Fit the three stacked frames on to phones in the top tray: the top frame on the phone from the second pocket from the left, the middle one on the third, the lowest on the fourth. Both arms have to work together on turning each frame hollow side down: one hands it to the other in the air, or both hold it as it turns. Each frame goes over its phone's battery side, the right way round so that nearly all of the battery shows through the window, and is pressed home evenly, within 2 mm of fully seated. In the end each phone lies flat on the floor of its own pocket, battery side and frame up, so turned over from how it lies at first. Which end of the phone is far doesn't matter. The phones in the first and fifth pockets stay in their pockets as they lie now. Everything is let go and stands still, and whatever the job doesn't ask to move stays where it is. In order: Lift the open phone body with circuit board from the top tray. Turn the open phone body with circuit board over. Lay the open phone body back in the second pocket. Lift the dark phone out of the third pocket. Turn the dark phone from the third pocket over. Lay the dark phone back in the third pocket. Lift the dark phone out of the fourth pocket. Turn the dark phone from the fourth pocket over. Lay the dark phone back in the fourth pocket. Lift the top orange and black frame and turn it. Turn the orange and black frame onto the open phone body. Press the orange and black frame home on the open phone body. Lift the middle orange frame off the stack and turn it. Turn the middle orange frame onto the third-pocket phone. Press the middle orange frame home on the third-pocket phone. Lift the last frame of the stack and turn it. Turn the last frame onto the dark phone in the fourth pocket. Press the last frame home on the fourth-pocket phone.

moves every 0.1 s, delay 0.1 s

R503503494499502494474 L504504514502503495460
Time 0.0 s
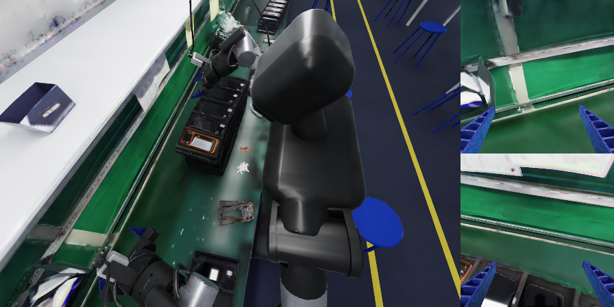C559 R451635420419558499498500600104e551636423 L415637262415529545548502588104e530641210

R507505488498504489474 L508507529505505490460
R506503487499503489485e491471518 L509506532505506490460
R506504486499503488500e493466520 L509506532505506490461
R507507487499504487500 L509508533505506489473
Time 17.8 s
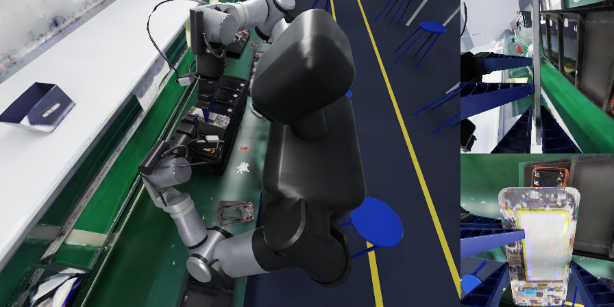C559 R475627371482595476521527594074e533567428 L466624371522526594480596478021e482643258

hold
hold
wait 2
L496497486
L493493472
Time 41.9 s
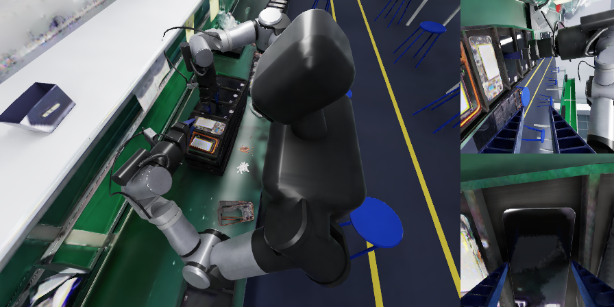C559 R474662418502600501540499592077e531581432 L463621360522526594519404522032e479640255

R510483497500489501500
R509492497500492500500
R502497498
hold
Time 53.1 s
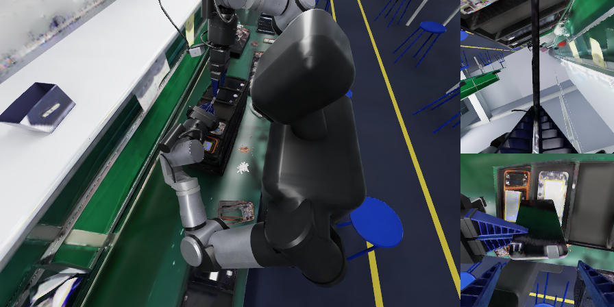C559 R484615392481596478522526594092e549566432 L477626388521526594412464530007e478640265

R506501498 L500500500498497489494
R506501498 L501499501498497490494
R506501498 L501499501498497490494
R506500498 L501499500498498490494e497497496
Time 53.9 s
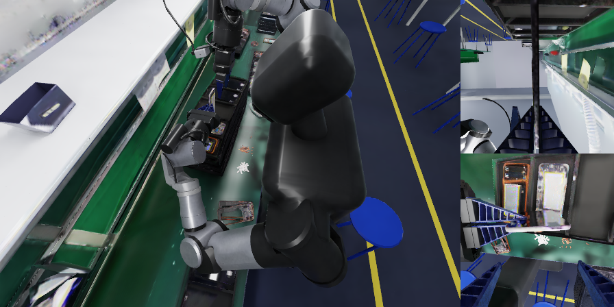C559 R488616391481596478522526594092e552566432 L477626388521527594402510519007e478640264

L501499500489487452494
L501499500490487452494
L500499500490487452494
L500498500489486452494e502502504
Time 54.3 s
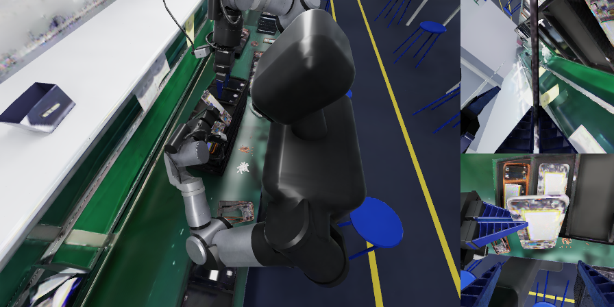C559 R488616391481596478522526594092e552566432 L477626388522526594434575495007e481643267

L500498500489486452494e503502506
L502499500494493473494
L501499500499499494494
hold
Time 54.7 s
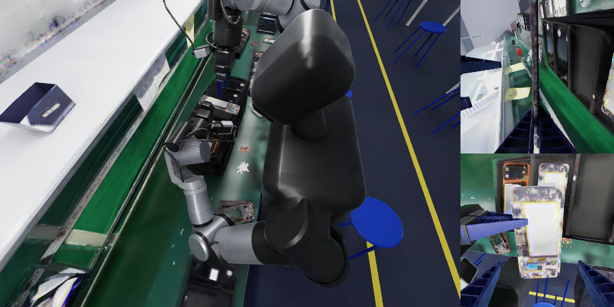C559 R488616391481596478522526594092e552566432 L477626388522526594480595478007e483644269

hold
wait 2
R498511497499499500500
R497519495
R498522497
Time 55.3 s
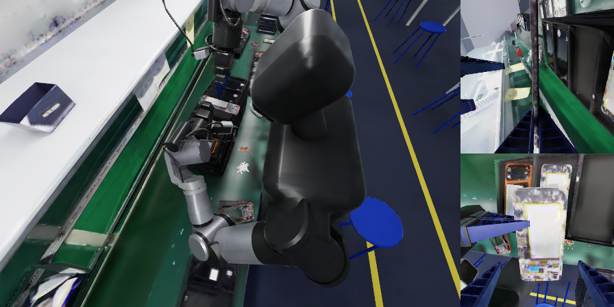C559 R487618390480595477521527594092e553566432 L477626388522526594480595478007e483644269

R499517497499499500500
R499514498
R500509499
R500508499
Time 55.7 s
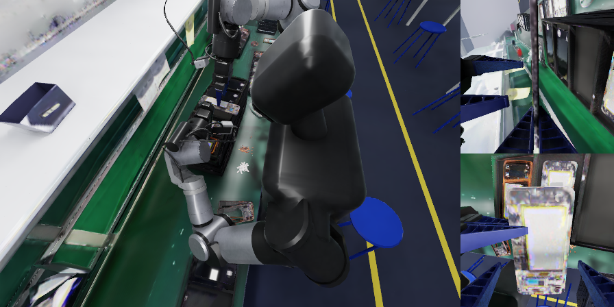C559 R486624389480595476520528594092e553567433 L477626388522526594480595478007e483644269

R499508499
R499508499
R499507499
R500507499
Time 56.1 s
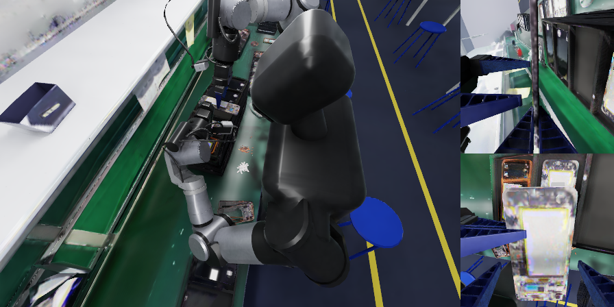C559 R486627388480595476520528594092e553568433 L477626388522526594480595478007e483644269

R500507499
R499506499
R500504500500500499460
R500502500500500499460
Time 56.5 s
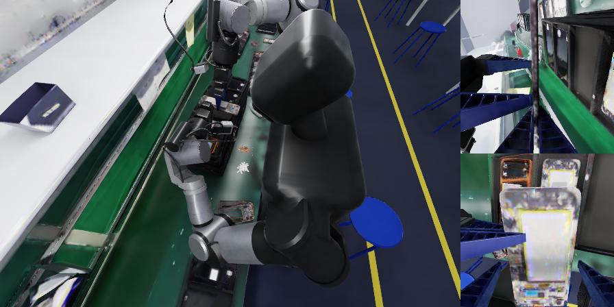C559 R485629388480595476520528594086e553568433 L477626388522526594480595478007e483644269

R500501501500500499460
R500501500500500500460
R500501500500500500460
R500501500500500500460
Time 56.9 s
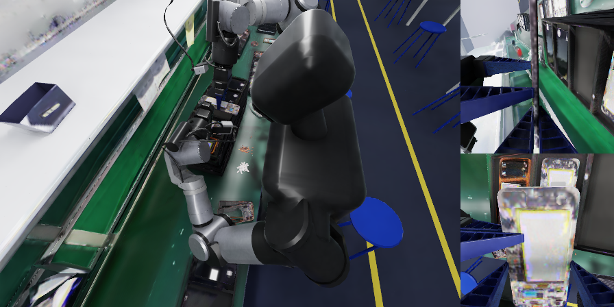C559 R485629388481595476520528594074e552568433 L477626388522526594480595478008e483644269

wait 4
L500499500500500500526
L500499500500500500526
L500500500500500500519
hold
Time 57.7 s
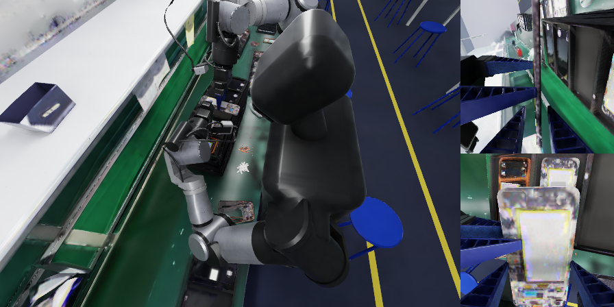C559 R486629388481595476521528594074e552568433 L477626388522526594480595478030e483644269

hold
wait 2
L497497486
L494493472
L490491465
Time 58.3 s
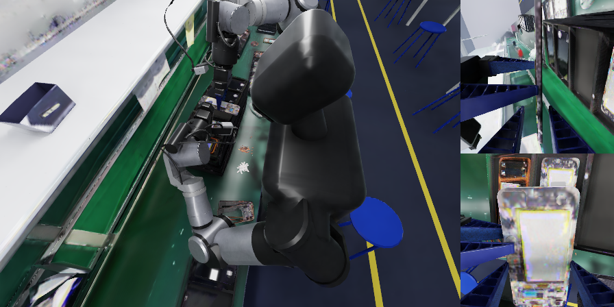C559 R486629388481595476521528594074e552568433 L477624384523526594480596478032e482644267

L493494477
R497509511503501498490 L496498491502502510500
R493518523506501495490 L500501498504505520500e502502498
R493523528506502493490 L500501499505506522500e501501497
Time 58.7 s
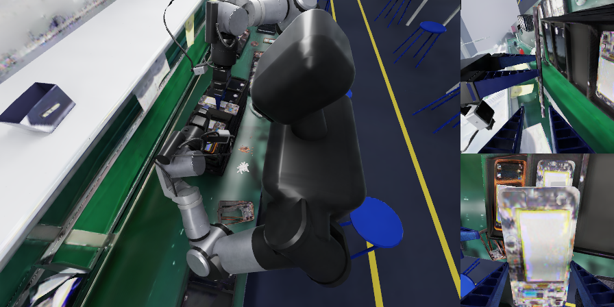C559 R484631391482596479521524595074e551568433 L475622377522526594470593481032e482644260

R495515518504502496490 L500501500503504514500
R495515518504502496490 L499501500503504514500
R493519524505502495490 L500501500505505520500
R493523528506503493490 L499501500505506522500
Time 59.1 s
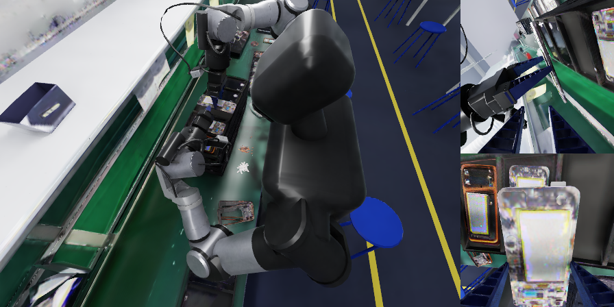C559 R481639400488598487525516596074e545570433 L475622377522526594445583490032e482644260

R496515518504502495490 L500502499503504514500
R496515518504502496490 L499501500503503514500
R494520524506502495490 L500501500504505520500
R494524528507502493490 L500501500505506523500
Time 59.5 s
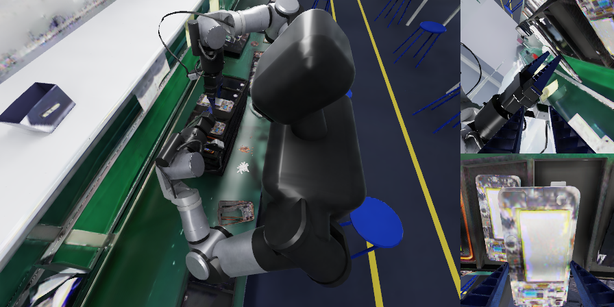C559 R479646409495600494528507596074e540573433 L475622377522526594425566499032e481643258

R496515518504502495490 L499501500503504515500
R498519511502502498490 L499502500504506520500
R498528510502501499490 L499501500507509531500
R501529507 L499501500508509535500
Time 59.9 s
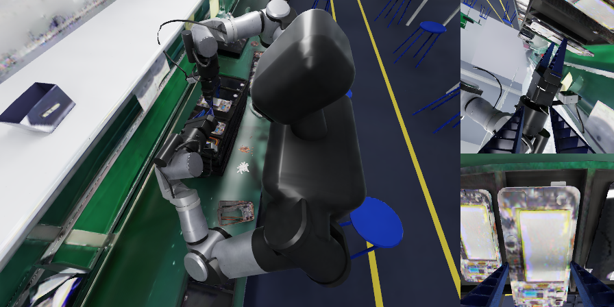C559 R477654416499600500531500595074e535576432 L475622377522526594408537512032e481642258

R501522502 L499501500508509535500
R501516501 L499501500507509535500
R502514500 L499501500507509535500
R501509500 L500501500508510535500
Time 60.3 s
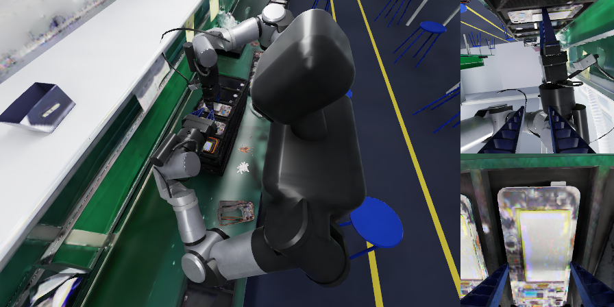C559 R477663417500600501531499595074e533579433 L475622377522526594405483526032e479641257

R501506500e499507501 L499502499508510535500
R500503501e499506501 L498502499508509535500
L499502500507509536500
R501501500500500499514 L500502500507510536500
